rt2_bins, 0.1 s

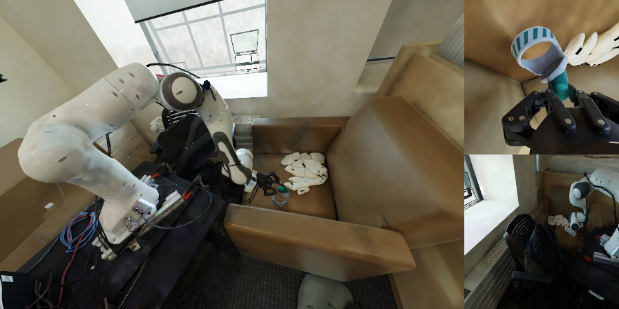R 439 -447 -198, 28 -81 -51, 93 9 37, 32. Camera 15 -549 543, 52 48 -71, 52 -84 -18

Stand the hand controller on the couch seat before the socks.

0 128 128 123 128 128 128 255
